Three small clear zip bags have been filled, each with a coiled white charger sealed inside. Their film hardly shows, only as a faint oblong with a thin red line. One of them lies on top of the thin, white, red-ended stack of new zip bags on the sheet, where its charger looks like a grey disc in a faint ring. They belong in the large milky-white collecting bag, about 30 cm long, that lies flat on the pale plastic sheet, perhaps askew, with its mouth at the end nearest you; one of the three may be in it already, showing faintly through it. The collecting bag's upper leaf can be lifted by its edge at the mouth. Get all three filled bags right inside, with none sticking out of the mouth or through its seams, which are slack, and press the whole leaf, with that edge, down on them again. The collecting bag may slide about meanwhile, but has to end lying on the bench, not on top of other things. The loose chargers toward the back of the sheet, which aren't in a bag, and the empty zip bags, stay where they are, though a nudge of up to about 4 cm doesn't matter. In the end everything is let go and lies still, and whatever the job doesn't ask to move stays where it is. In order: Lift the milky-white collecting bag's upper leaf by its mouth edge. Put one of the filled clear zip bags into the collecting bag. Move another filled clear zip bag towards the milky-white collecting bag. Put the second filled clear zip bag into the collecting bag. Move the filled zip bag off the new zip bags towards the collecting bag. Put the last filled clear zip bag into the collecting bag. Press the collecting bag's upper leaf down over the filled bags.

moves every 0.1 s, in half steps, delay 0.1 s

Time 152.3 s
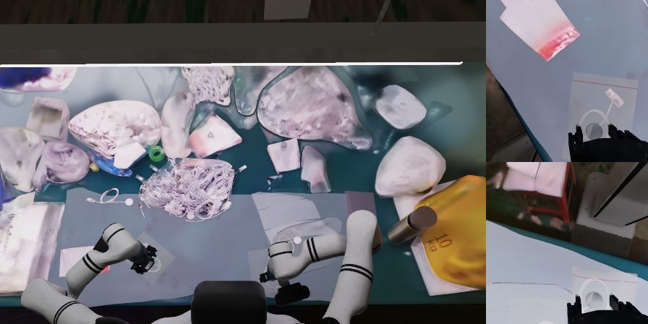C564 R524807293499600500405499470051e573705302 L420804305500600500548500588049e383728270

R562500513500496498500e562498462 L561504499500536498500e535522529
R561502509500496498500e561502459 L561506499502534500500e539524529
R563504507500496498500 L565508498500534500500
R562502511500496500500 L563506499500536500500
R562500511500496500500 L561506499500536498500
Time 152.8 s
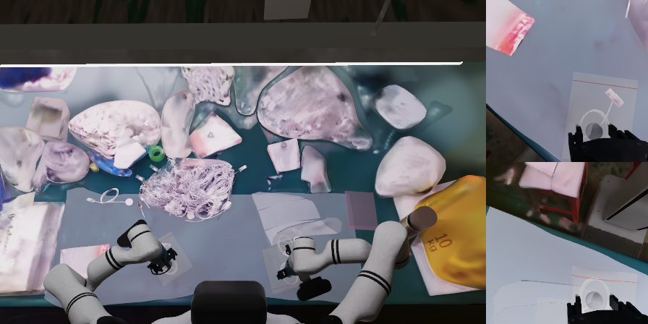C564 R538807296499600500407499463051e586703294 L435805305500600500573500568049e392732278

R557502519502498500500 L561506497500534498500
R548504523502498500500e530496469 L561506499502534500500
R534506534504498499500e520506477 L563506499502536500500
R523508540504502499500 L563506499500534500500
R510508549506502501500 L563506499500534500500
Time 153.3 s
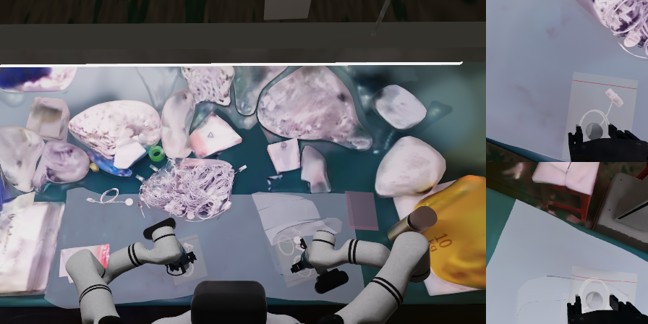C564 R549808303499600502408500460051e594700287 L450807304500600500591500542049e402733286

R504508550509500502500 L563506499500536498500e553510519
R498508547511500504500 L559510500500530498500e550512514
R495510544511500504500 L554512497500524500500
R493510536511500504500 L546516496500518500500
R492508530511500504500 L538518498500510498500
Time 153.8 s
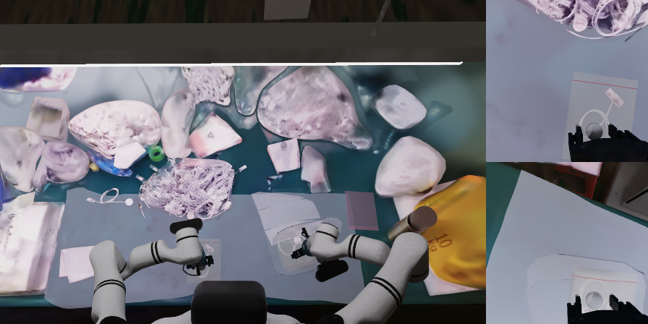C564 R549809315497599511408501461051e593701287 L464809304500600500598500517049e413735291

R495506517507500503500 L522514499
R496506511504500501500 L518512498
R496506511504500501500 L516514499
R498506509 L516514499
R499506506504500499500 L514512499
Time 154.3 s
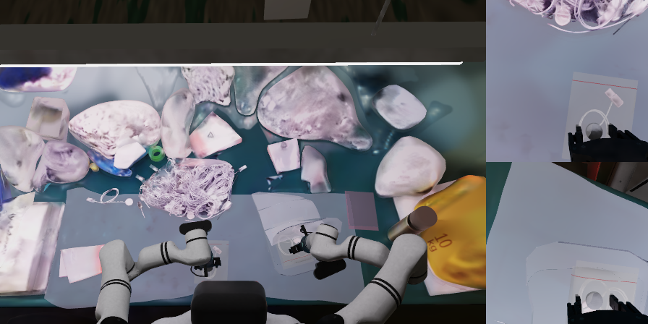C564 R548811320495598517408502461051e594703286 L469813303500600499599500515049e418736291

R499506504 L512510499
R500506500 L512510499
R502506500 L510510500
R502506500 L510508500e508492509
R502506500 L508506500e504490511
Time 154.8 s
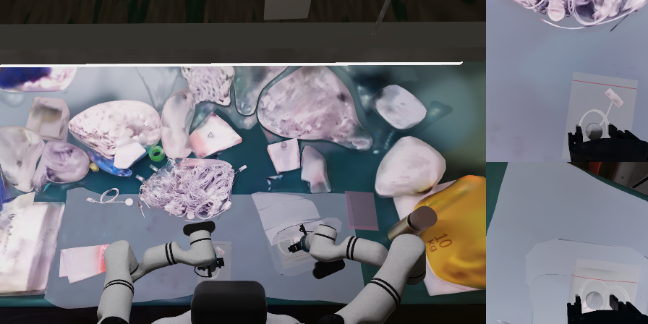C564 R548812321495598519408503461051e593704286 L471816303500600499599500515049e420737291

R502504498 L502502502
hold
hold
hold
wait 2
R502500498500500500514 L500500502502500502515
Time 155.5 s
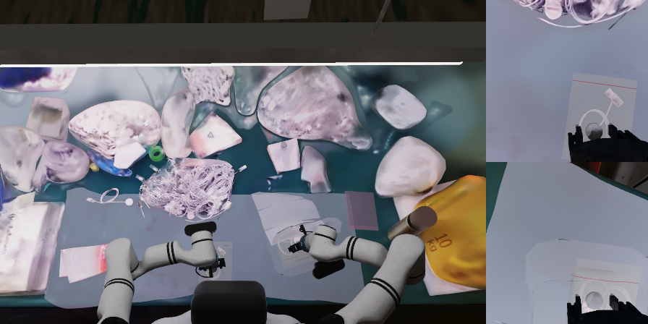C564 R548812321495598519408503460051e593705286 L472816303500600499599500514049e421735292

R500498500500500502513 L500498502502500502515
R496482493498500500509 L502480500500502500510
R491466486 L500464498
R479466480498500500500 L493460504
R474474475496500499500 L487464507
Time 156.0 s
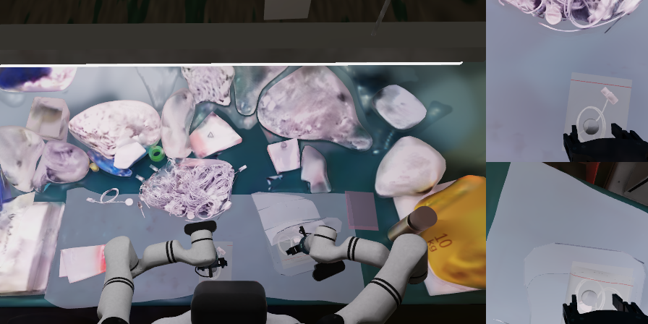C564 R546809318495598517408502461064e593703287 L472811303500600499599500514063e420734294

R465482469493498497500 L480466510
R458490466494498499500 L476468511
R455494462492498500500 L470478513
R455494462492498500500 L466484513
R453494463492498500500 L462488512
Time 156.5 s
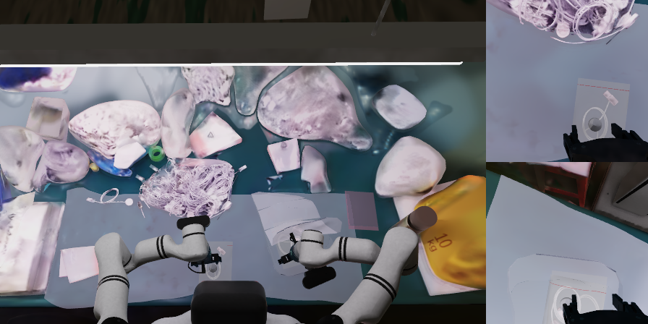C564 R538806309497599510408501461064e588703291 L467804305500600500599500513063e416731295

R454494465492498500500 L460488513
R450496476494500499500 L460490513
R448498485496502501500e456528524 L460490513
R442498496498504500500e452528523 L462490512
R441500502498504500500 L462490514
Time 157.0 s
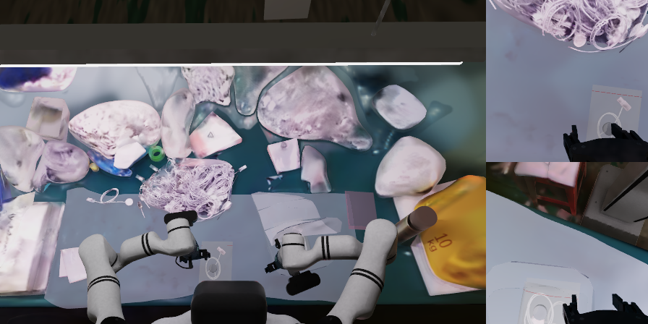C564 R527805302498600504407500463064e579708298 L458801308500600500599500513063e408728294

R436500507498504500500 L462490514
R439502509500506500500 L462488512
R437500509500506500500 L464488512
R439500509498506500500 L462490514
R439500509498506502500 L462490514
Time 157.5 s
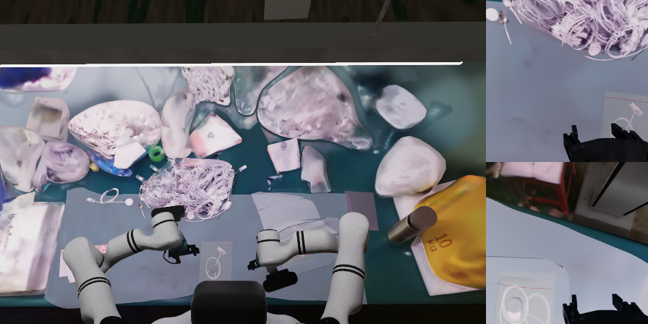C564 R513806304499600503405500469064e565712303 L449798311500600500599500513063e401725292

R440500507498506500500 L462490512
R440500507500506500500 L462490512
R438500507500506500500 L462490512
R438502507498506500500 L462490512
R438500507498506500500e442514498 L462490512
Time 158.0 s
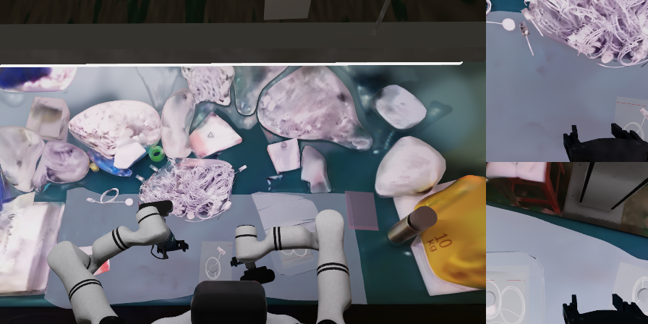C564 R498806306499600502403500476064e550714305 L440796314500600500599500513063e394722289

R438500507498506500500e444514496 L460490515
R440502507498506500500 L460490515e483496485
R440502507498506500500 L462488512e483498485
R442500504500506500500 L463490510
R459498500 L475494507
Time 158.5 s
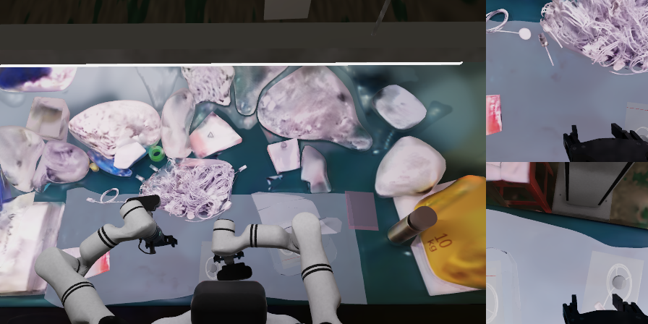C564 R484807309500600501402500483064e537716304 L431793318500600500599500513063e390720287

R467500501498502502500 L481496506
R468500505 L482496504
R466500503500502502500 L481496506
R471498500500502500500 L487498505
R478498503e475484499 L489498504
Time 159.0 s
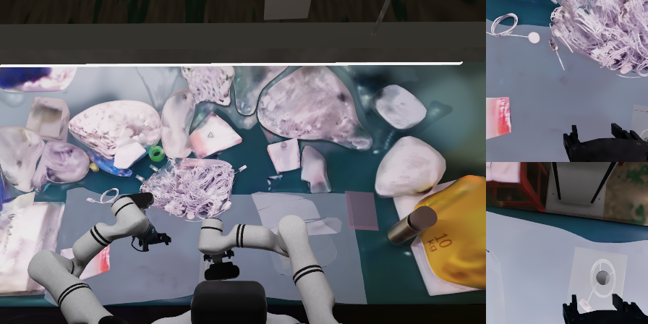C564 R477807310500600501401500485064e528716303 L426792319500600500599500513063e387718285

R480498502498502502500e482482500 L490498502
R482498504 L488498502
R485498507 L491498504
R484498503 L491498504
R482498500500502500500 L491498504
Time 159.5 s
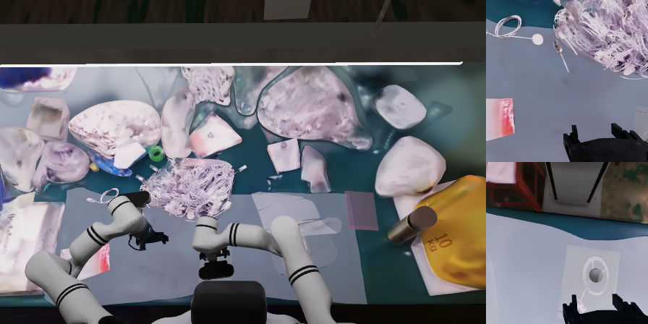C564 R473807310499600500401499487064e524714302 L424791320500600500599500513063e386717285

R488498501 L492498502
R494498499
Re498488502
Re498488502
R495496503
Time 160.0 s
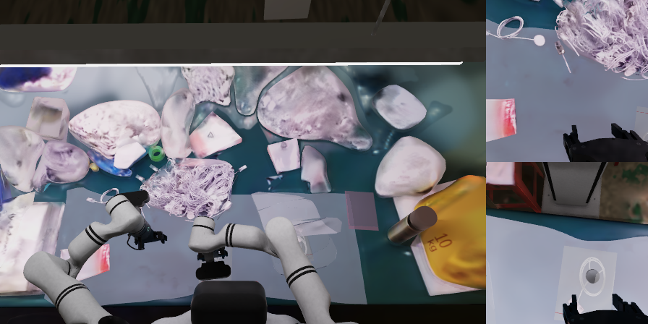C564 R472808310500600500401500487064e522713301 L423791320500600500599500514063e386717284

hold
hold
hold
R499502494
R500506490
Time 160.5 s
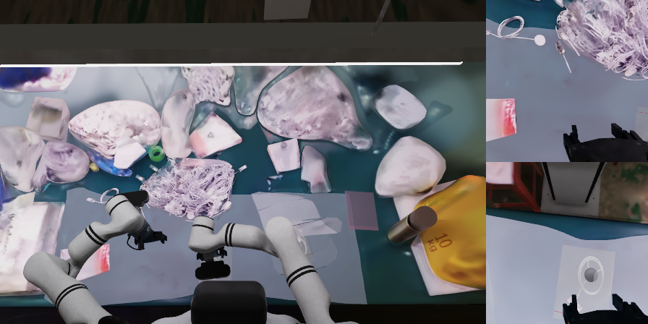C564 R471807310500600500401500488064e522712302 L423791320500600500599500514063e386717284

R500506490
R502506489
R501506487
R499506488
R499508488e497488503
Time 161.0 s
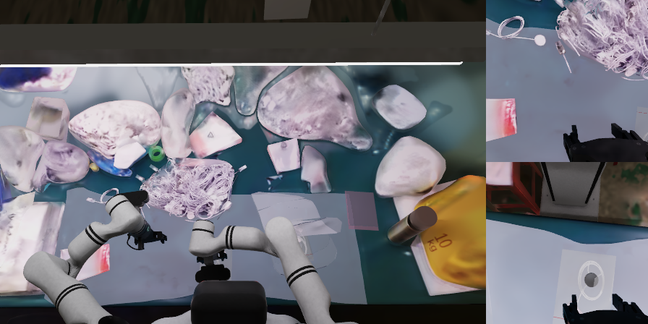C564 R471808308499600500401500488064e522713302 L423791320500600500599500514063e386717284

R501508485e497486503
R498502490
R498504492
R499506488
R499506488
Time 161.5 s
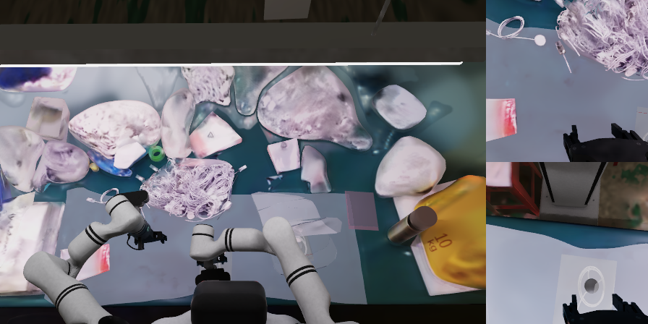C564 R471810305499600500401499488064e522711302 L423791320500600500599500514063e386717284

R501508487
R501508487
R501506485500498500500e494490501
R500510492e492488500
R498510498
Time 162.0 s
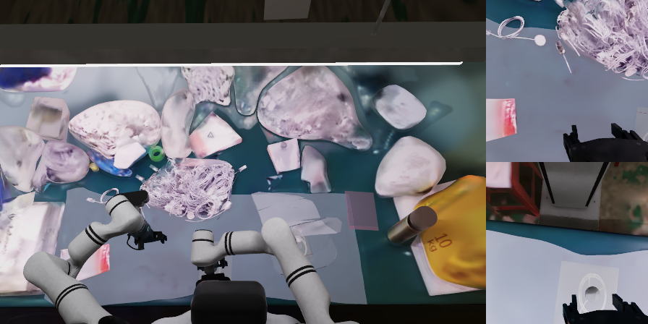C564 R472812302500600500401500487064e521711302 L423791320500600500599500514063e386717284

R498510502
R500512498
R502514498
R502514498
R500512498
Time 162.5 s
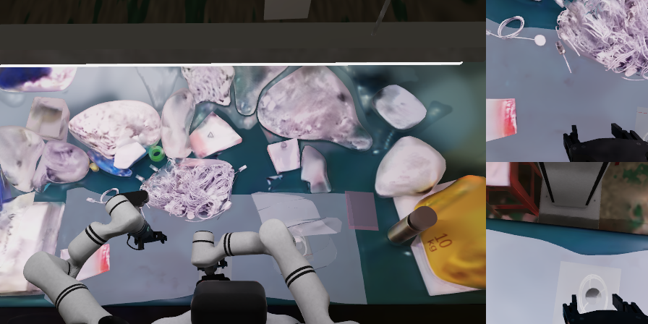C564 R472814303499600500401499487064e520712301 L423791320500600500599500514063e386717284

R500512498
R500510498e491496498
R502510498e491494498
R498508500
R500508502
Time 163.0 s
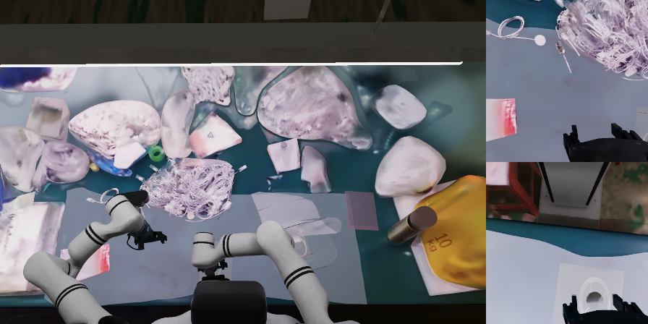C564 R471817302499600500401499487064e519712301 L423791320500600500599500514063e386717284

R500510498
R500500500
R500500500
R500498500
R500498500
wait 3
R500498500500500500495
R500498500500500500495
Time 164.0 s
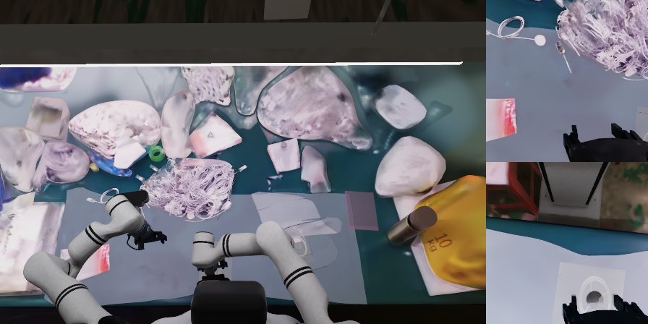C564 R471817303499600500401499487064e519712300 L423791320500600500599500514063e386717284

R500498500500500500495
R500498498500500500495
R500498498500500500495
R502500500500500500495
R502500500500502500495
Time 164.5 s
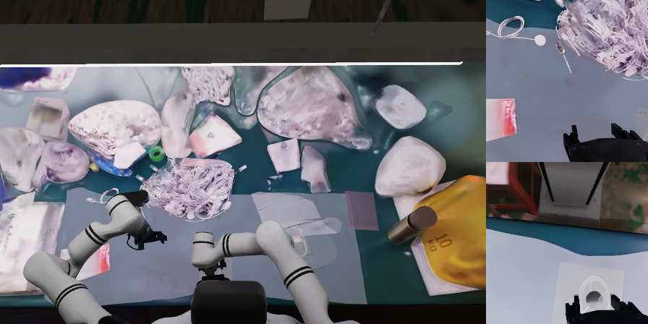C564 R471817302499600500401499487055e519712301 L423791320500600500599500514063e386717284

R500500500500502500495
R500500500500500500495
R500500500500500500495
R500500500500500500495
R500500500500500500495
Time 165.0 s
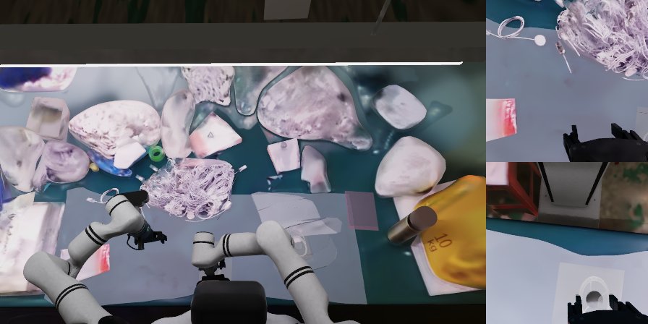C564 R471817302499600500401499488050e519712301 L423791320500600500599500514063e386717284

R500500500500500500508
hold
R506480499
R510460498
R522456499500496500500
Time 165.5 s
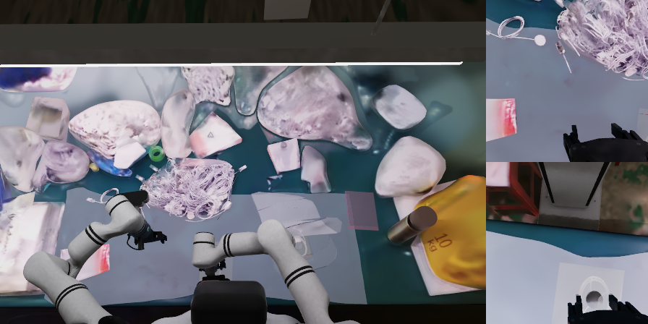C564 R472814302499600500401499487049e521710302 L423791320500600500599500514063e386717284

R534462497
R548476494500496500500
R554488493502494500500
R556494492502494500500
R553492491500492500500
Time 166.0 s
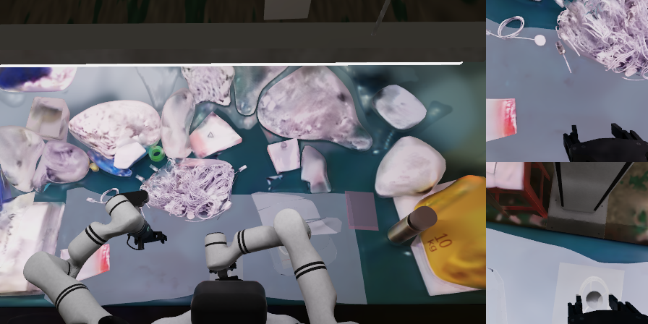C564 R482808299500600500402500482049e530705306 L423791320500600500599500514063e386717284

R556492492500494500500
R555494490500494500500e560510506
R555494490500494500500e562516503
R557494488500494500500
R557494488500494500500
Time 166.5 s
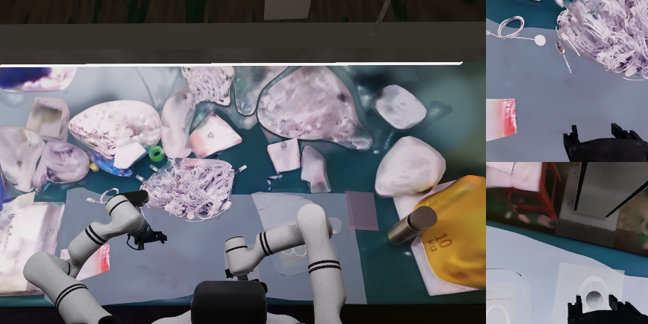C564 R496806296500600500403500475049e544705308 L423791320500600500599500514063e386717284

R557494490500494500500
R555494490500496500500
R557494490500496500500e563512489
R556496492500494500500e567516486
R558498494
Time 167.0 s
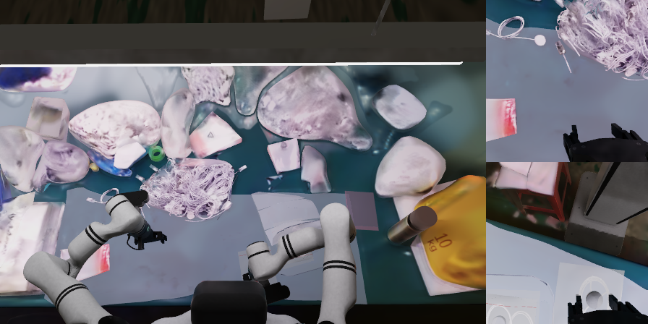C564 R510805292500600500405500469049e558704307 L423791320500600500599500514063e386717284

R558498502500496500500
R559500508
R560500512502498500500e568502473
R557500510e567506467
R559502510500498500500
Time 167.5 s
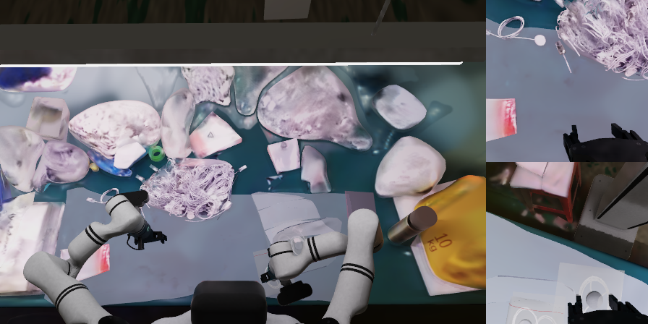C564 R525804293500600500407500464049e573703302 L423791320500600500599500514063e386717284

R560502512
R560500512500498500500
R559500510
R552502515500500500500e547496461
R547502521502500500500e540500465
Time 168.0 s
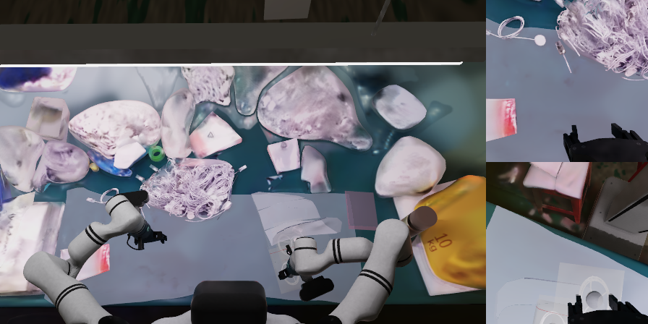C564 R539805296500600501408500460049e586700294 L423791320500600500599500514063e386717284

R533504532504502499500
R521506543504500501500
R506506550507500503500
R504506550509502502500
R498506549509502504500
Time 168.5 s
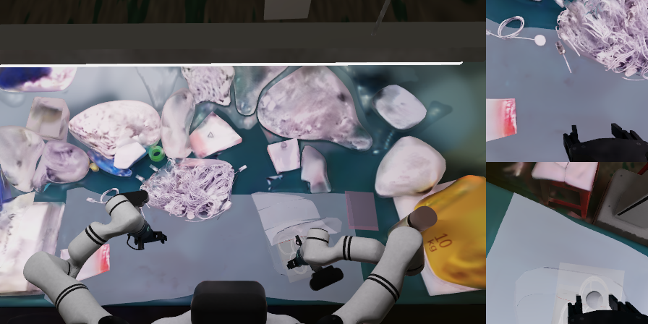C564 R545806306499600505409501460049e591699290 L423791320500600500599500514063e386717284

R495506542509502504500
R495504526505500503500
R492506520505500503500
R492506520507500503500e501518496
R492506518507500503500e501518496
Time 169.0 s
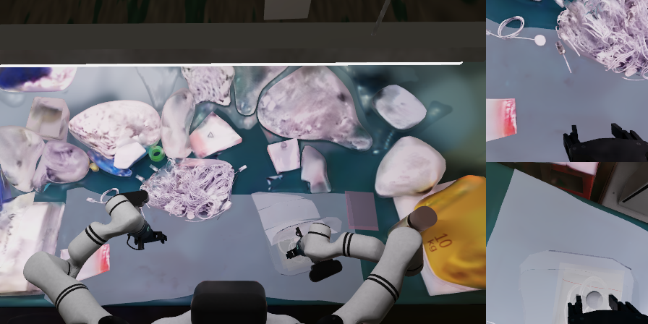C564 R544807315497599511408502460049e591700290 L423791320500600500599500514063e386717284

R496504511
R496504509502500502500
R494504511504500501500
R495506513
R496506509
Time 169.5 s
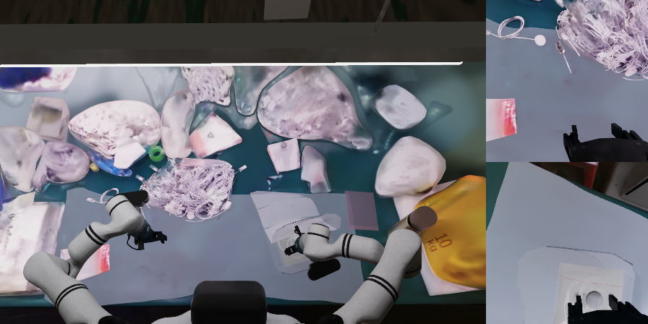C564 R544808318496599515408502460049e591703289 L423791320500600500599500514063e386717284

R495506505
R495506503502500502500
R497504503
hold
hold
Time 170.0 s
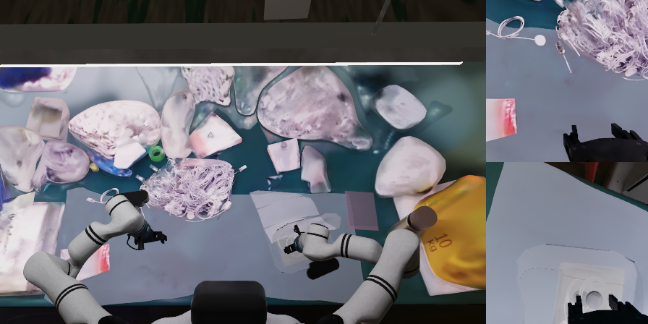C564 R543809319496599516408503461049e590704290 L423791320500600500599500514063e386717284

hold
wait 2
R500500500500500500515
R500498500500500500515
R503464495498502500511
R509430492498506500500
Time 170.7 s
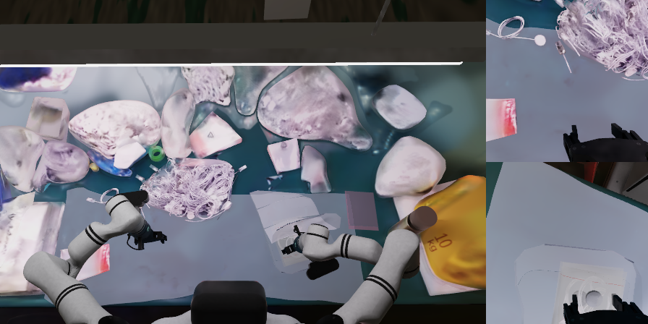C564 R543808319495599516408502461062e591702289 L423791320500600500599500514063e386717284

R518404496498510500500
R525396495496514501500
R521392504498512500500
R516392509500508498500
R507392515e502442481
